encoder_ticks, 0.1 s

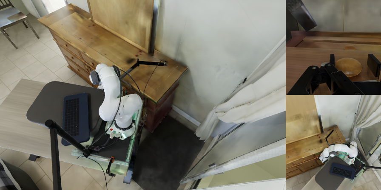R joints 126 85 7 -82 134 207 -70, 356 188 -394, 3 -21 -98, 50 85 -17, 60. Camera -402 -213 1071, 53 11 -84, 20 -98 0
3477,3019,2125,1119,3577,4398,1256,60

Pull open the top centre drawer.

3480,2995,2119,1100,3605,4419,1287,66
